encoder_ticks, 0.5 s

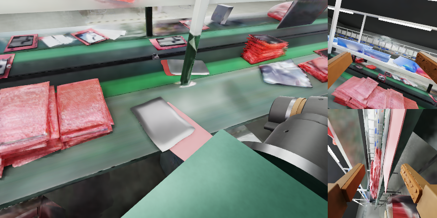R joints 64 -44 21 99 -114 -83 34, 172 -379 19, 99 11 -4, -2 -12 -99, 41. L joints -157 -6 44 -143 91 -93 113, 225 494 651, 96 -2 28, -10 -95 30, 72. Base. Head -41 50. Camera 90 -41 612, 47 -47 -75, -65 -76 6
2779,1545,2286,3172,749,1103,2440,41,262,1982,2546,422,3086,989,3332,72,0,0,2048,1583,2617

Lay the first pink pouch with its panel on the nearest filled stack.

2791,1539,2280,3150,746,1094,2482,40,262,1982,2546,422,3086,989,3332,72,0,0,2048,1583,2616
